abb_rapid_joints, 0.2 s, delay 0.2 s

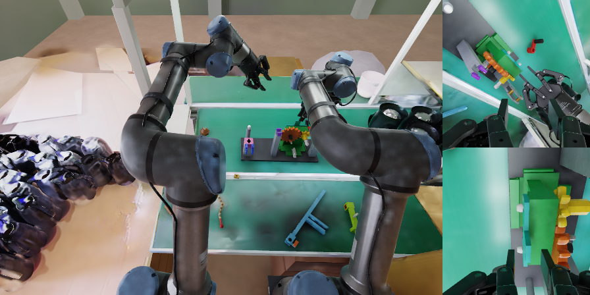R joints -95 -128 -60 -83 105 85, 734 -363 189, 0 26 -97, -100 1 1, 29. L joints -98 -120 -56 -79 53 -62, 707 -158 393, 13 -62 -77, 71 -49 51, 44. Camera -85 -1 914, 65 2 -76, 3 -100 -1
T_ROB_R: MoveAbsJ [-95.1,-128.1,-60.4,-83.0,105.1,84.8], vmax, fine, tool0;
T_ROB_R: g_MoveTo 28.6;
T_ROB_L: MoveAbsJ [-97.7,-119.9,-55.6,-79.4,53.4,-61.6], vmax, fine, tool0;
T_ROB_L: g_MoveTo 44.1;

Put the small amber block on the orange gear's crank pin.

T_ROB_R: MoveAbsJ [-95.9,-127.1,-59.7,-85.2,106.7,83.7], vmax, fine, tool0;
T_ROB_L: g_MoveTo 43.6;
